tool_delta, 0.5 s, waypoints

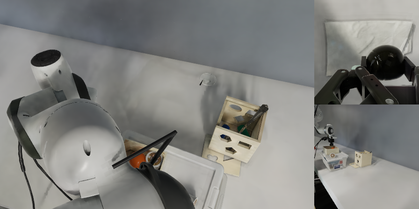R -267 784 425, -1 100 -1, -70 0 71, 57. Camera 869, -1 83 56, 100 1 0

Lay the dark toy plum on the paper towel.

R493514548500498503459
